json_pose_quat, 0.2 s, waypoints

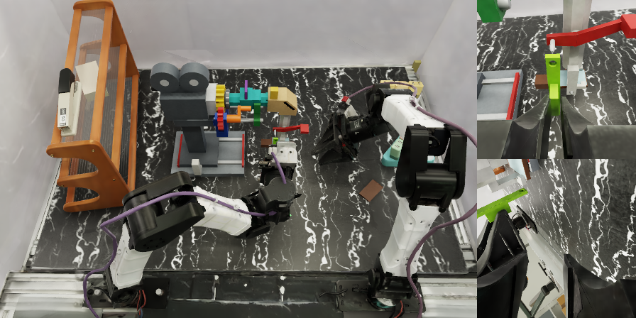R 332 -180 112, 0 81 -59, -17 -58 -79, 37. L 324 -60 130, 100 -2 -3, -2 -100 -4, 8. Camera -172 -4 921, 52 4 -85, 2 -100 -4
{"right": {"position": [0.332, -0.180, 0.112], "rotation": [0.450, -0.889, 0.076, 0.036], "gripper": 0.037}, "left": {"position": [0.324, -0.060, 0.130], "rotation": [0.007, -0.716, 0.022, -0.698], "gripper": 0.008}}

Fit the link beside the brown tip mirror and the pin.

{"right": {"rotation": [0.451, -0.888, 0.077, 0.036], "gripper": 0.038}, "left": {"position": [0.332, -0.060, 0.129], "rotation": [0.006, -0.718, 0.022, -0.695], "gripper": 0.000}}
